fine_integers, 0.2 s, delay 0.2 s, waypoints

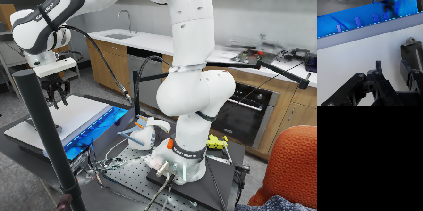R 538 103 243, -17 1 -99, 16 99 -2, 35. Camera -124 478 634, 40 -75 -53, -88 -47 0
53800,10273,24333,-2371,-29635,72,3458

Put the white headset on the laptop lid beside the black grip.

50471,8127,23392,-3846,-29050,2171,3393
